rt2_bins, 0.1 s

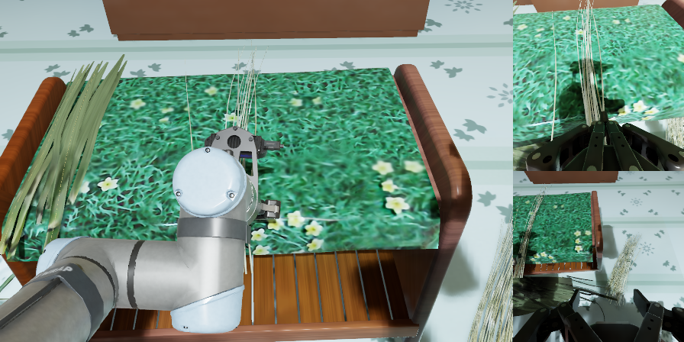R 378 -293 244, 48 1 -88, 0 -100 -1, 88. L 528 88 36, 57 -3 -82, -7 -100 -1, 2. Camera -15 8 662, 71 7 -70, 6 -100 -5

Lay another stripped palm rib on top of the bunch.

0 128 128 128 128 128 128 0 127 128 128 128 128 128 255
